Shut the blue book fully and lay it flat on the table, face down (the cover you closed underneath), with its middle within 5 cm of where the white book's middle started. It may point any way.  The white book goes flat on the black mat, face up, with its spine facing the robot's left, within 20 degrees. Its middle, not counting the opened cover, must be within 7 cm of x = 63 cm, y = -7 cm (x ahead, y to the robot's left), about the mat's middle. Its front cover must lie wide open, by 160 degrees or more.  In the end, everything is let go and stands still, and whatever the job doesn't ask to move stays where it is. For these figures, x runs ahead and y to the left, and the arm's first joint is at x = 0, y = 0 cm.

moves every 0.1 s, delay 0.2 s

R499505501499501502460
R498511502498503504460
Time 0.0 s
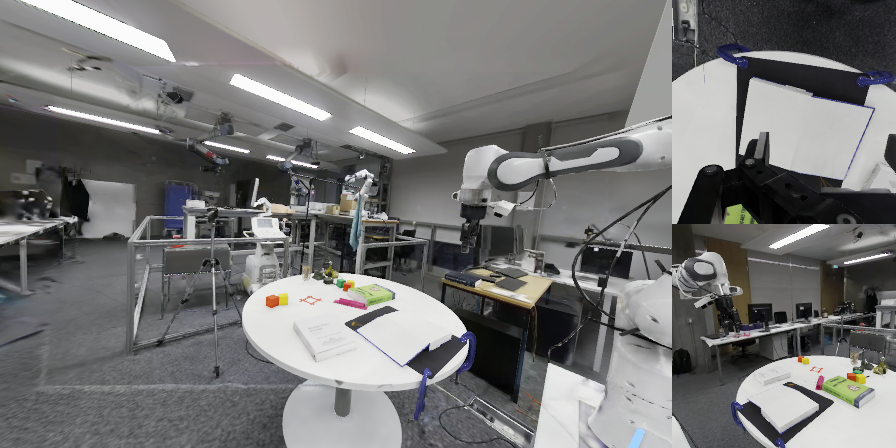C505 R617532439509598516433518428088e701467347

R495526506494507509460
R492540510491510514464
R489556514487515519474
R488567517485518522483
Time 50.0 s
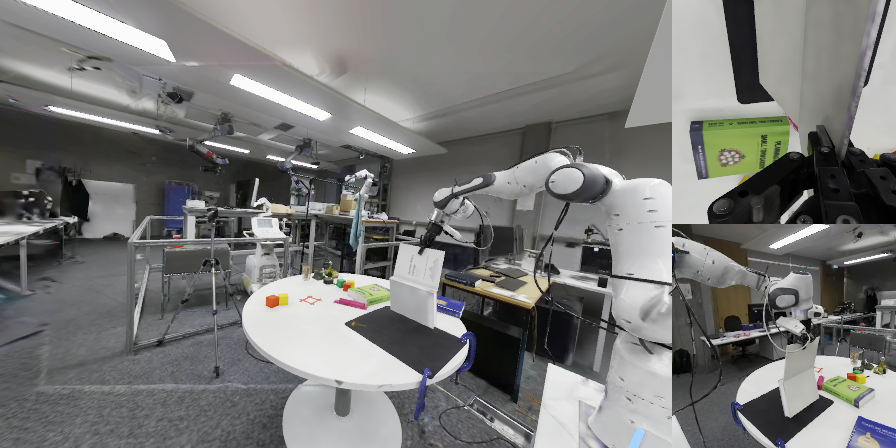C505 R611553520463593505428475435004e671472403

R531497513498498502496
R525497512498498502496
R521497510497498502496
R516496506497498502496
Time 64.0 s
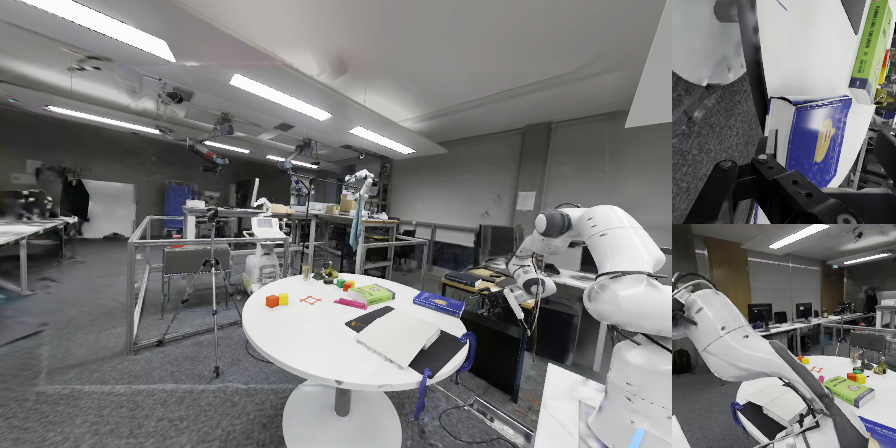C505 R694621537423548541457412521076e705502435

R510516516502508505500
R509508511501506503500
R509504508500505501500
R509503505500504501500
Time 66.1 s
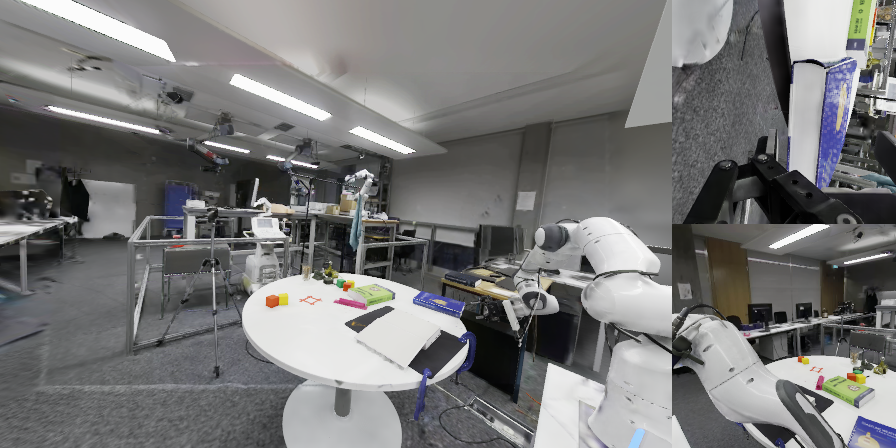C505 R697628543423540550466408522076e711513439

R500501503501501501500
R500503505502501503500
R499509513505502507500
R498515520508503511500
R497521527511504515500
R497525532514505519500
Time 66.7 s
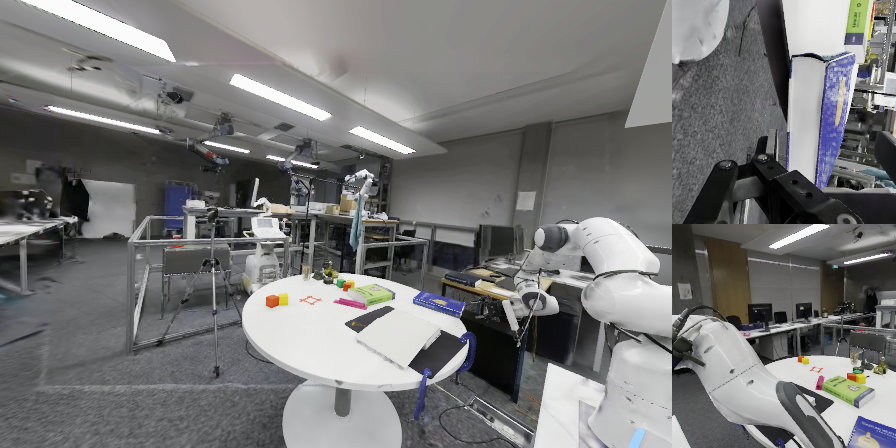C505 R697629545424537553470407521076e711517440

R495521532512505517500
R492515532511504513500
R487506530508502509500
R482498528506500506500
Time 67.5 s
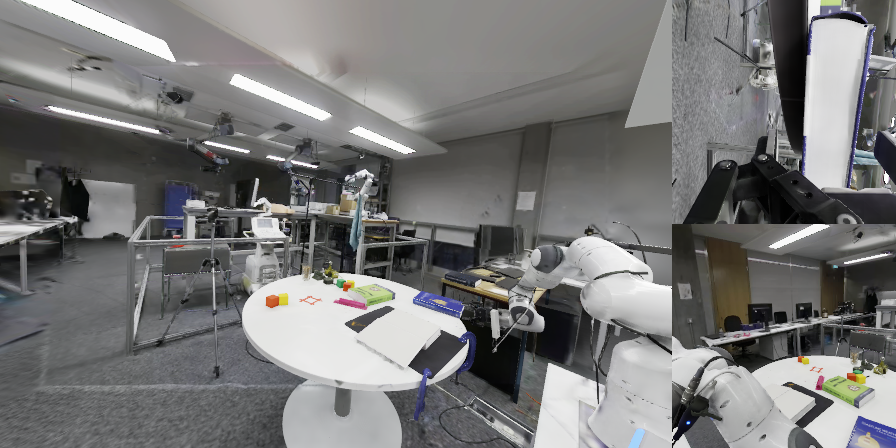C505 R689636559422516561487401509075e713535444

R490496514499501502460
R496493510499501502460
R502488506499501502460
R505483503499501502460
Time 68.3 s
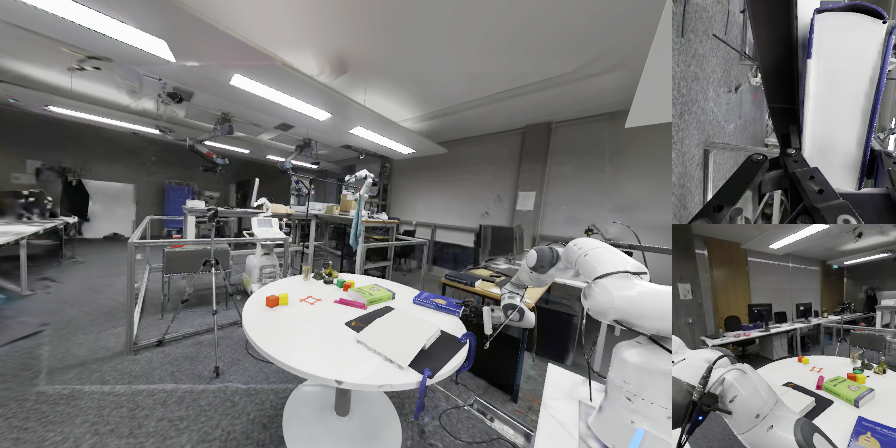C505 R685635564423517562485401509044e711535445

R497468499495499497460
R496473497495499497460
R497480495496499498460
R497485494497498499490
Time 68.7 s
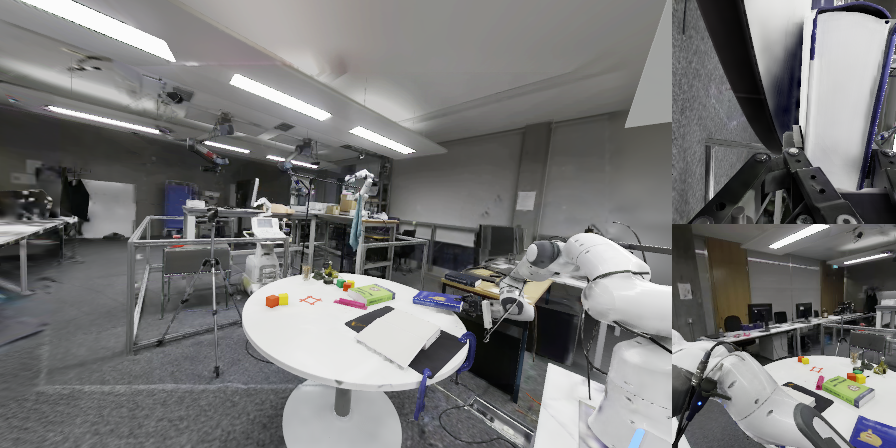C505 R685628566424521562483402512040e709530445

R498488494497498500490
R498489493497498500490
R498489493497498500490
R498489493497498500490
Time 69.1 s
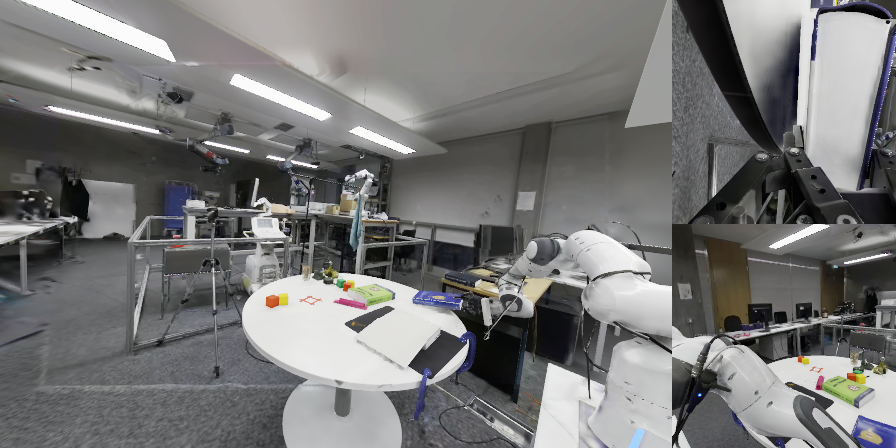C505 R684627566425522562482402512040e709528444

R498490494
R499492494
R500495495
R501497497
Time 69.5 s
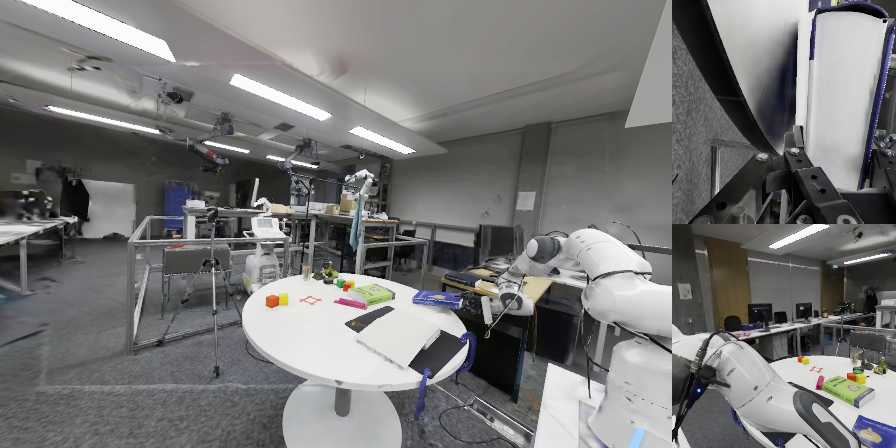C505 R684625565424524560481403515039e708526444

R501499499
hold
hold
hold
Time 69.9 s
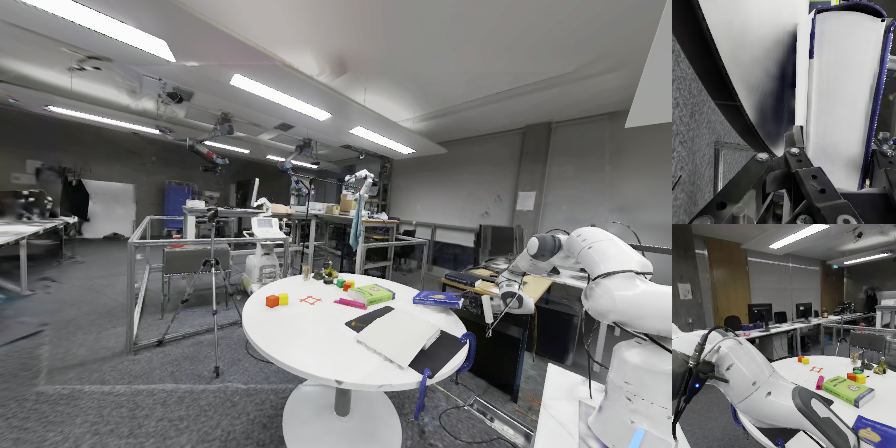C505 R684625564424525560480403515039e707522443

R499495501500500500490
R497491501499500498490
R492478500495500493490
R487466500491500489490
R479450500487500483490
R472439499484499479490
R466429497482497475490
R462423496482495473490
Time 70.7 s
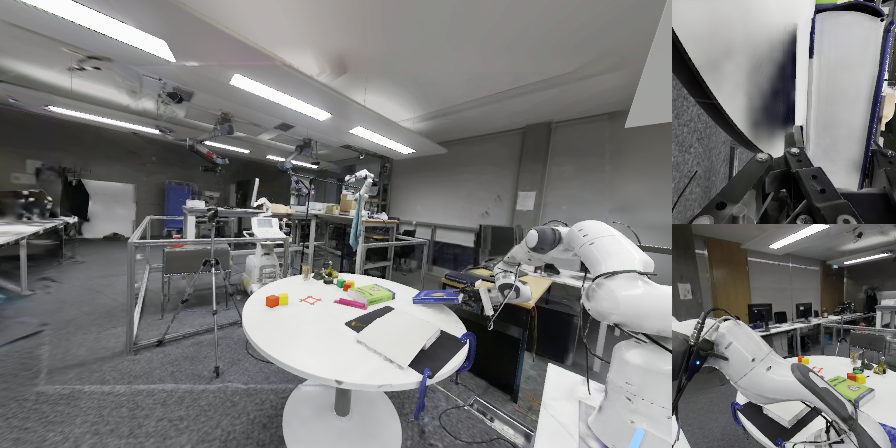C505 R681616565428542555467409526039e701513441

R460420494483493473490
R459419494485492473490
R457425487488490475490
R455429482490488477490
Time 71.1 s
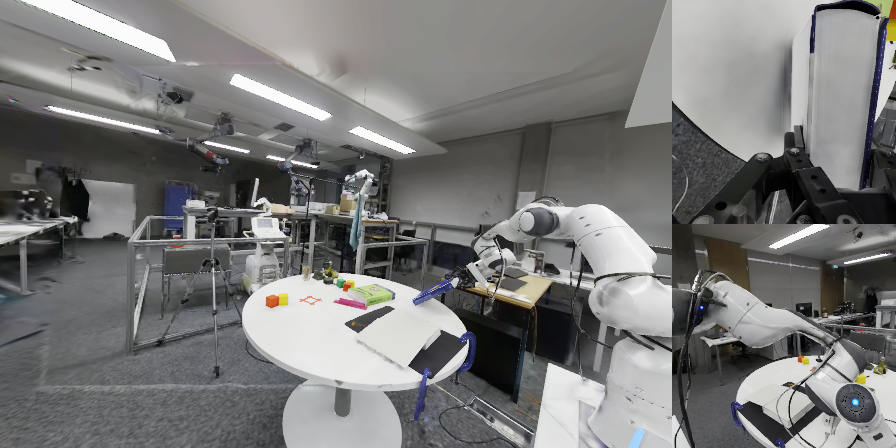C505 R670596562441572536439431539040e687497434

R452436471493485479490
R450442463495482481490
R448449454497480482490
R446453446498478483490
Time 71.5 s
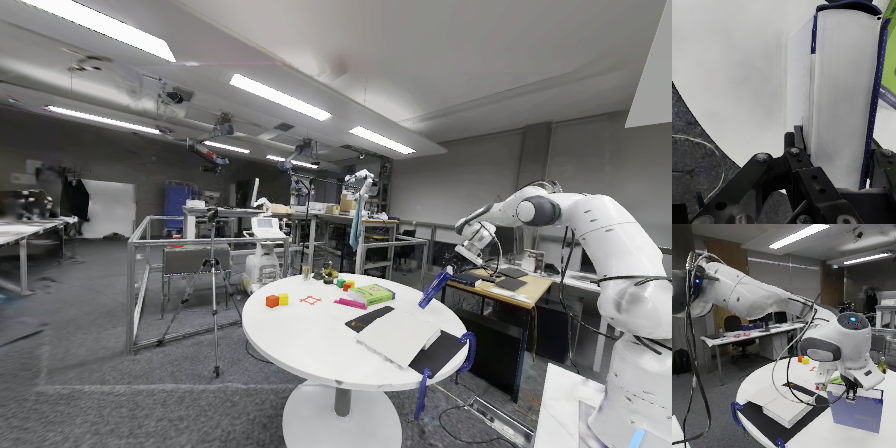C505 R658581552459589517418455535040e677488425

R443457442499476484490
R440459441500475485490
R437461443502474486490
R435464446503472487490
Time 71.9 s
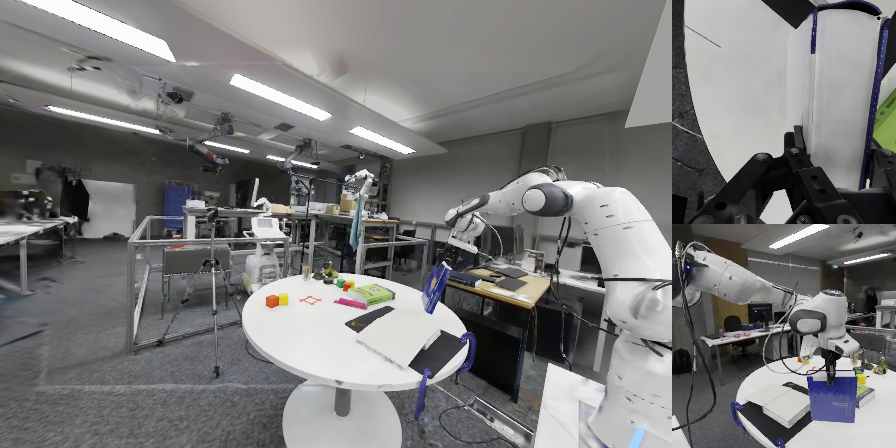C505 R644574533475597503405475516040e671480415

R432467449505471489490
R429470451506469491490
R426474453507468493490
R424476455508466494490
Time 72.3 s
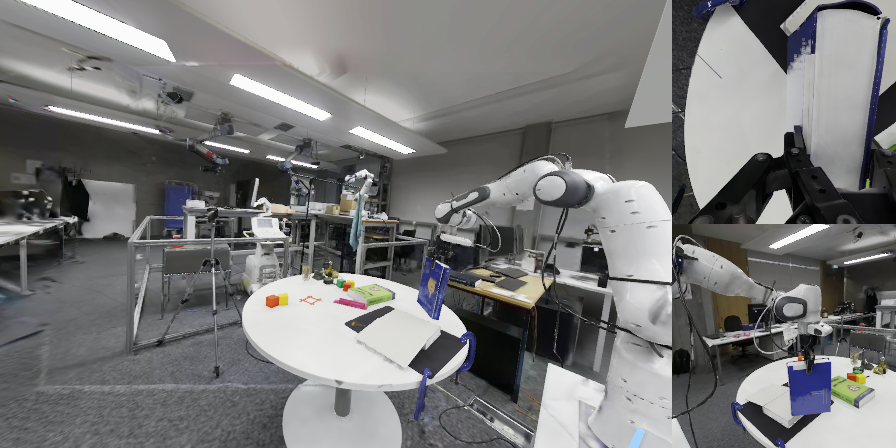C505 R627569515490599497401490489040e667474405

R423478457508464495490
R422479459508462496490
R420479460508461497490
R420480461509461497490
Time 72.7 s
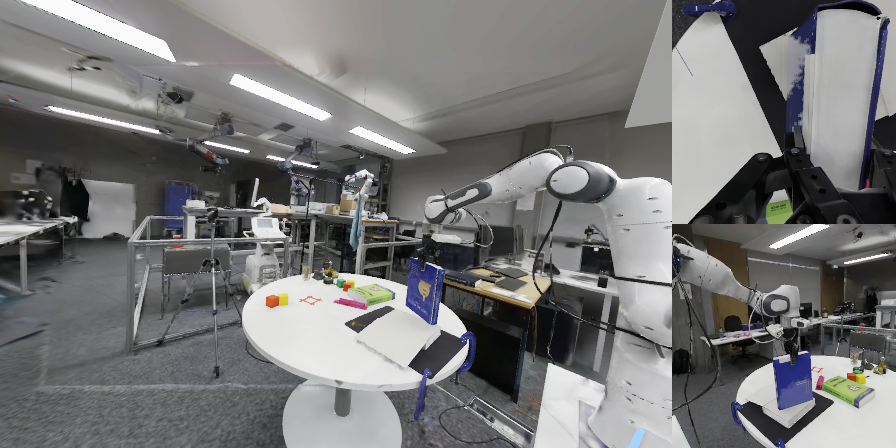C505 R607568499500600499409499458040e664472398

R419480462509462497490
R417480463509462497490
R415482467509463498490
R412483472510464498490
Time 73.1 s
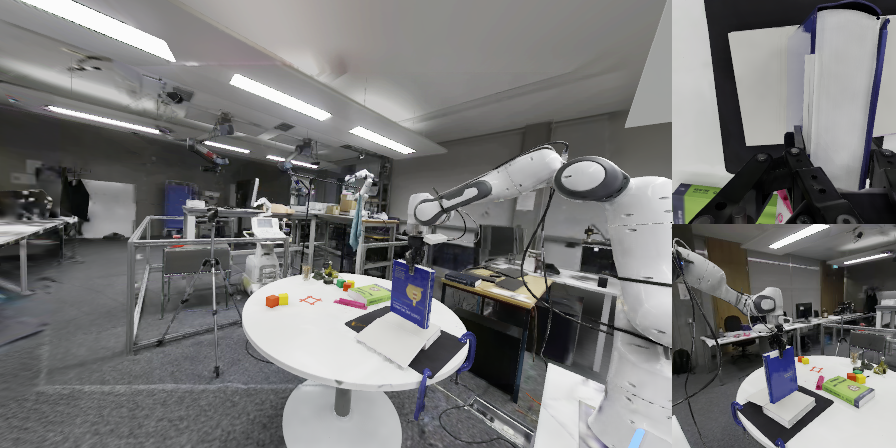C505 R586568483506600504430507429040e660472394

R407485480511465499490
R402489486511467499490
R397493492512469500490
R393497496512470501490
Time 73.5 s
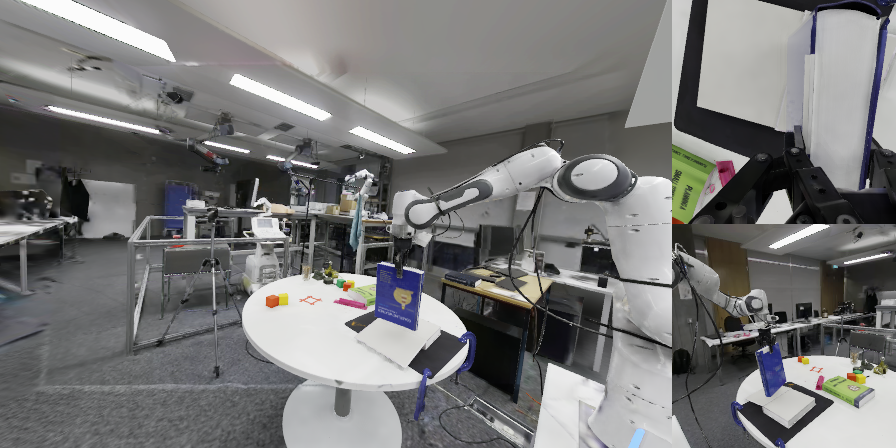C505 R567568470510599513456516412040e654474392

R389500501513472501490
R387501504514473502490
R385502506515474503490
R383503507515475503490
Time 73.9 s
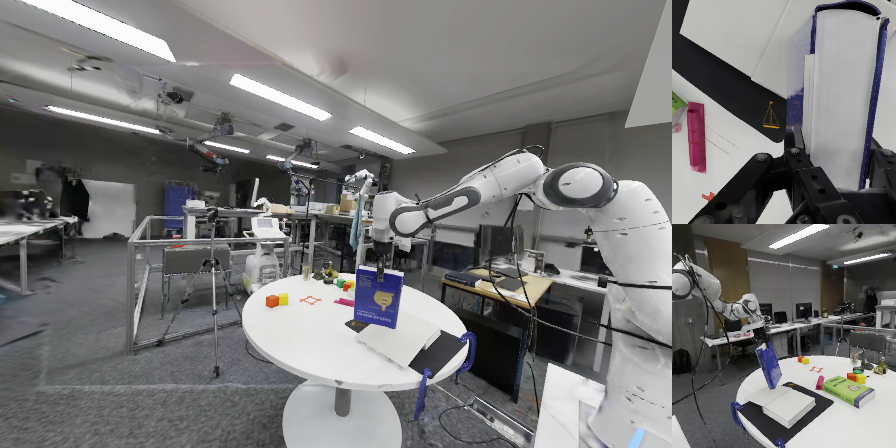C505 R544571466509596526480527406039e642481393

R385504506516476503490
R387505505516476503490
R399510503518476504490
R411513501520476505490
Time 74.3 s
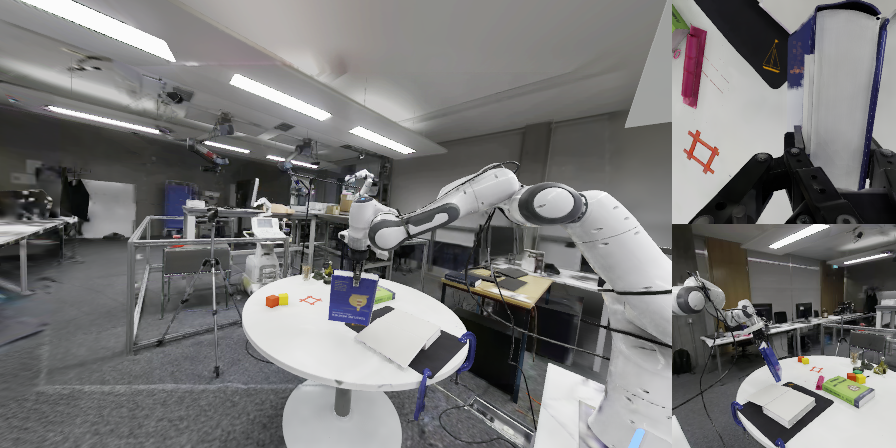C505 R518577464503592539500539408039e628494395

R434520498524476506490
R454525494527477507490
R474525490527479508490
R489524485525481509490
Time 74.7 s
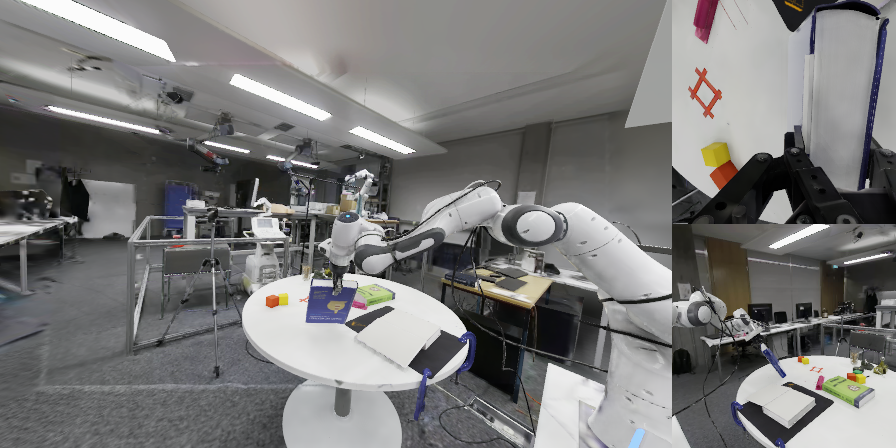C505 R501587463491582556517557419039e619504392

R496514484519484507490
R498503484513488506490
R494488487508491505490
R492482490505494504490
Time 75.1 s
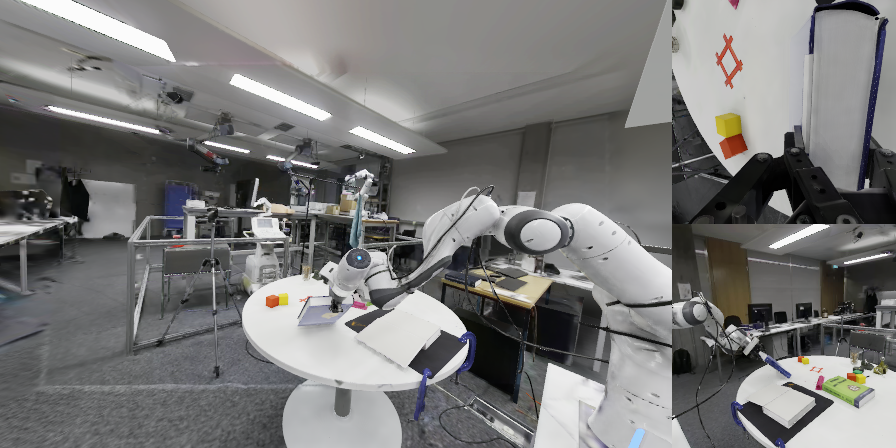C505 R501600461479568570524573436039e617505387

R489480492503495503490
R487480493503495503490
R486480493503495503490
R485480492503495503490
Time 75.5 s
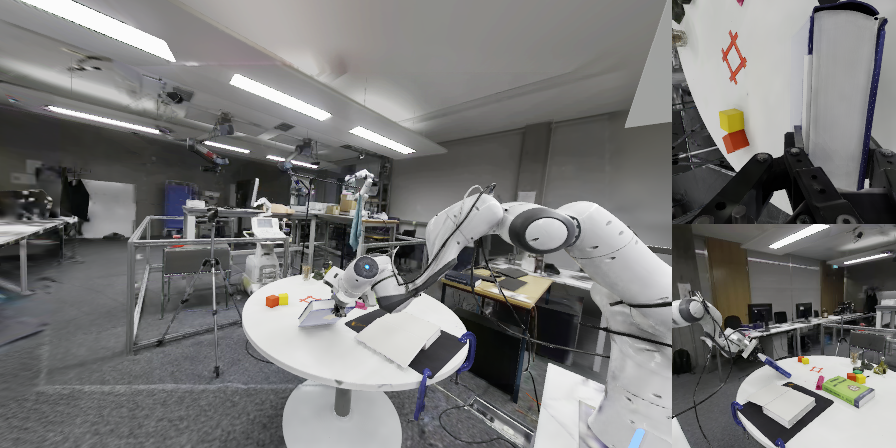C505 R503600461477567571524574438039e617503385

R486482492502496502490
R489486494501497502490
R493491498
R497497502
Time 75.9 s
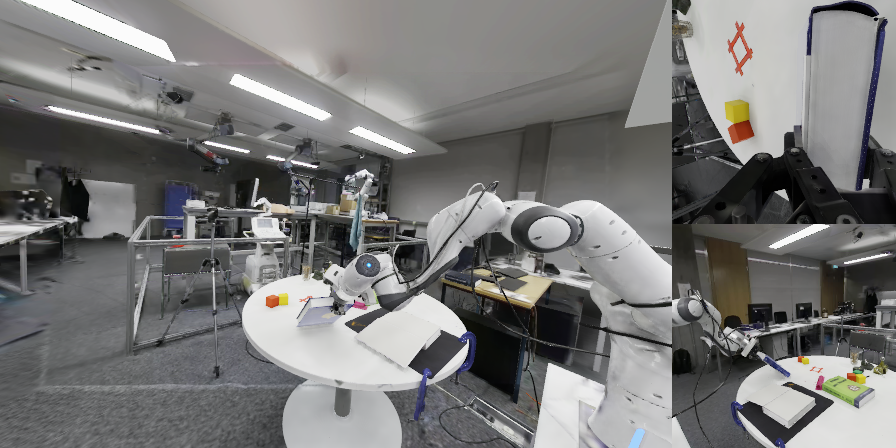C505 R500596458473565571524576439039e618502384

R499501504
R500503503
R499503502
R499504500
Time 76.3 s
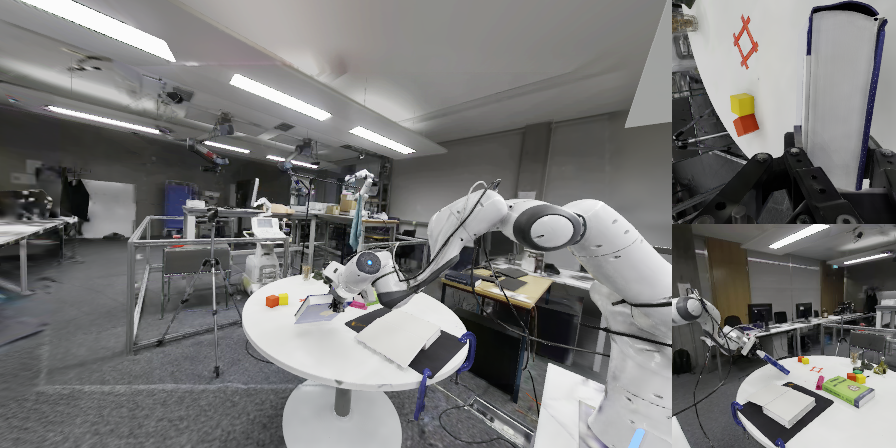C505 R500594459472564571524576440039e618501384

R499504500
R498503500
R498503500
R498502500
R498501500
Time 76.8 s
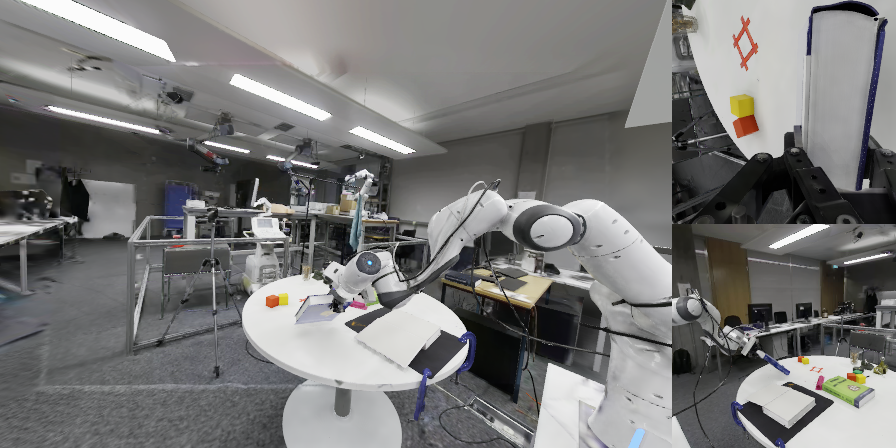C505 R500595459472565571524576440039e618501384

R498501501
R498500501
R498500501
R498499501
R498499500
R497499500
R498499500
hold
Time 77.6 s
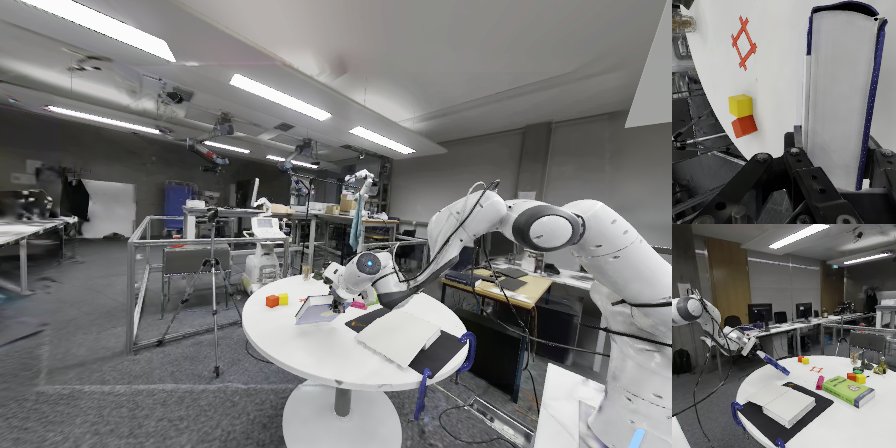C505 R500595459472565571524576440039e618502384

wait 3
R501502500501500500490
R502504499
R504509497504499501490
R506513495505499502490
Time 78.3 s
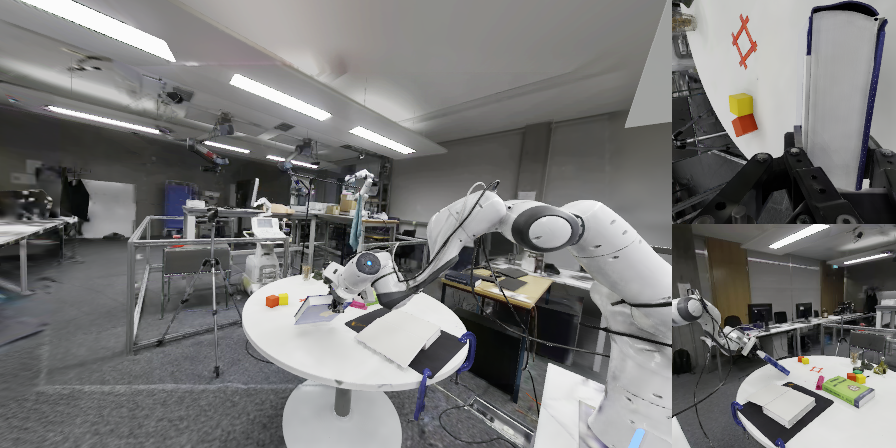C505 R499595459472565571525576440039e618502384

R510518492507498504490
R514522489508498505490
R517524488508498505490
R519523488508499505490
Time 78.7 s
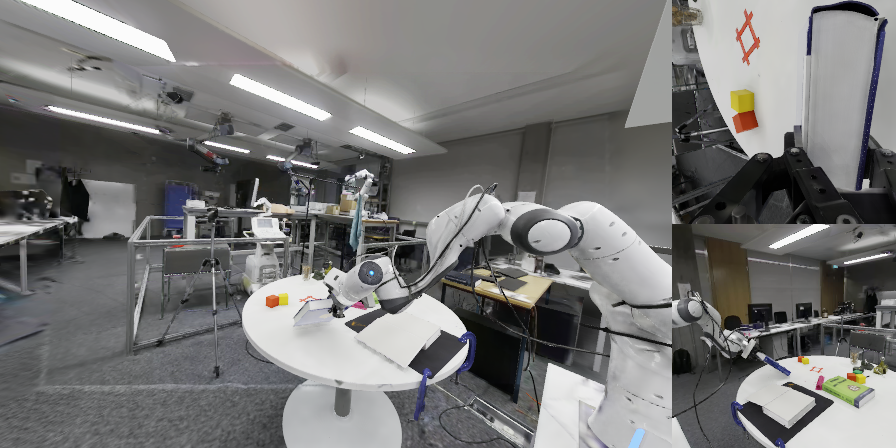C505 R500600458468559574526580446039e616504382

R518522490507499505531
R518525490505499504531
R517529490503500502531
R517534489500501501524
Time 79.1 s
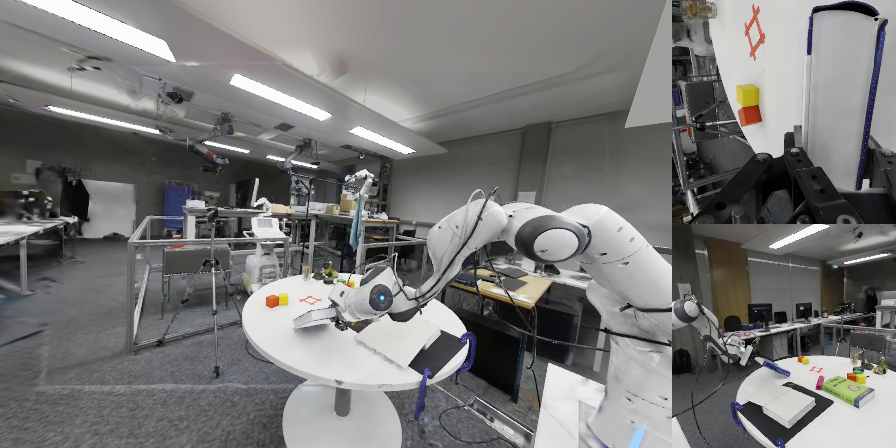C505 R502605455463551578524586455046e614506378

R518539488499502500515
R519541488498503500506
R519541488498503500500
R520541488499503500500
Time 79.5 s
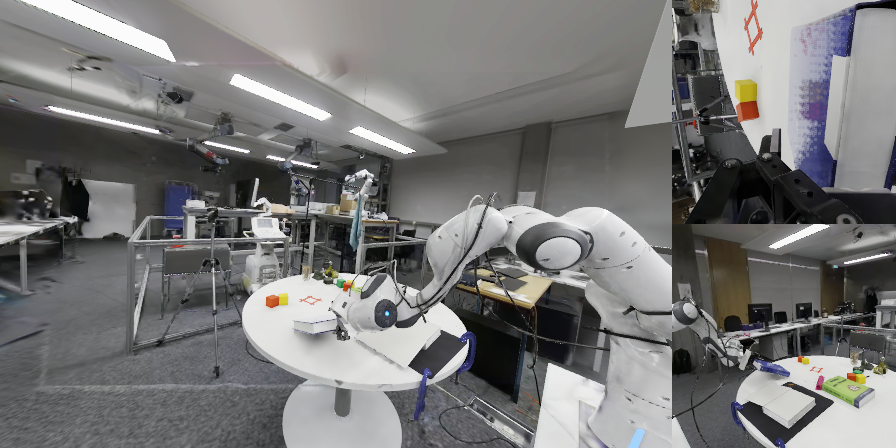C505 R503613452461550578524587456070e612509375

R520541488
R520541489500503500500
R520536487500503500500
R521531485500503500500
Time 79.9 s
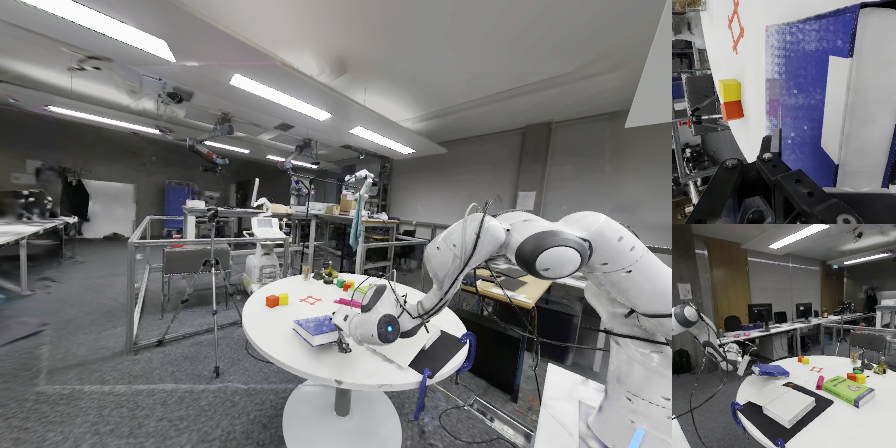C505 R504622449461550577524586456070e611513374

R522523481500503500500
R524516478499503500500
R527512475499504500500
R531510474499504500500
